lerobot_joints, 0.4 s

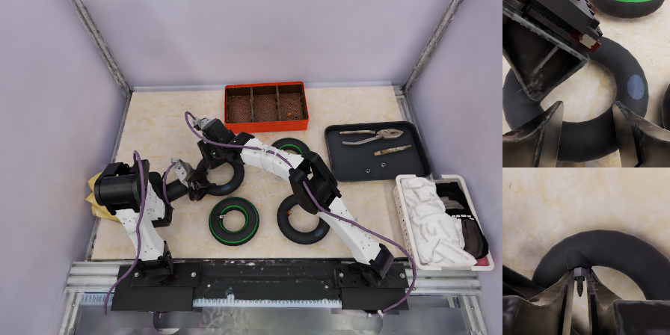R joints 52 145 125 -26 -6 16, 371 203 52, 33 60 -73, 65 -71 -29, 12. L joints 6 111 14 84 61 11, 308 196 53, 57 -81 -12, -82 -57 2, 50. Camera -160 10 979, 48 4 -88, 1 -100 -4
{"right_j1.pos": 51.7, "right_j2.pos": 144.7, "right_j3.pos": 124.6, "right_j4.pos": -26.5, "right_j5.pos": -5.5, "right_j6.pos": 16.3, "right_grip.pos": 15, "left_j1.pos": 6.0, "left_j2.pos": 110.9, "left_j3.pos": 13.6, "left_j4.pos": 84.4, "left_j5.pos": 61.1, "left_j6.pos": 11.0, "left_grip.pos": 59}

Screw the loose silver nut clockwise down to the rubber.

{"right_j1.pos": 49.4, "right_j2.pos": 143.8, "right_j3.pos": 120.2, "right_j4.pos": -22.9, "right_j5.pos": -9.2, "right_j6.pos": 40.6, "right_grip.pos": 0, "left_j1.pos": 5.8, "left_j2.pos": 110.8, "left_j3.pos": 13.6, "left_j4.pos": 75.6, "left_j5.pos": 61.3, "left_j6.pos": 12.7, "left_grip.pos": 59}
